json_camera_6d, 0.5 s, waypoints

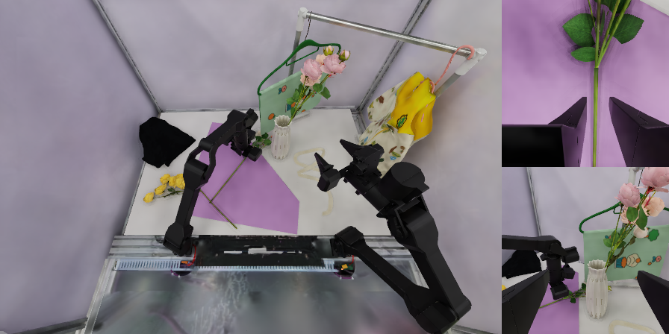R 221 -48 552, -48 -69 54, 87 -43 22, 86. L -40 -55 953, 2 51 86, 82 48 -30, 21. Camera 855, -3 -49 -87
{"right": {"position": [0.221, -0.048, 0.552], "rotation": [-0.077, -0.578, -0.813, 0.873, -0.432, 0.224], "gripper": 0.086}, "left": {"position": [-0.040, -0.055, 0.953], "rotation": [0.567, -0.712, 0.414, 0.824, 0.479, -0.303], "gripper": 0.021}}

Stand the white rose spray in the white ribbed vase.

{"right": {"position": [0.220, -0.049, 0.554], "rotation": [-0.083, -0.587, -0.805, 0.874, -0.431, 0.224], "gripper": 0.086}, "left": {"position": [-0.041, -0.050, 0.961], "rotation": [0.565, -0.711, 0.418, 0.825, 0.479, -0.301], "gripper": 0.020}}
